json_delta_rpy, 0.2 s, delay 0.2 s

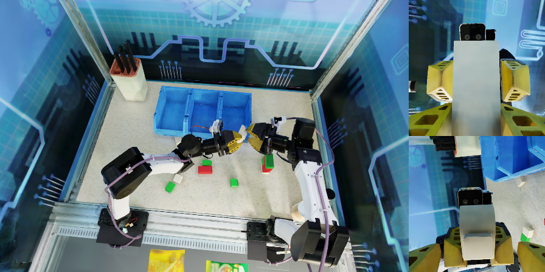R 303 -170 270, 35 90 -27, -9 -26 -96, 67. L 285 -134 262, 23 -95 21, 8 23 97, 31. Camera -84 -30 980, 46 3 -89, 9 -100 1

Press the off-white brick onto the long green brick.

{"right": {"position": {"x": -0.2, "y": 1.1, "z": -0.6}, "rotation": {"roll": 0.1, "pitch": 0.1, "yaw": 0.2}}, "left": {"position": {"x": 0.2, "y": -0.3, "z": 0.7}, "rotation": {"roll": -0.1, "pitch": 0.1, "yaw": 0.1}, "grip": 0.00}}
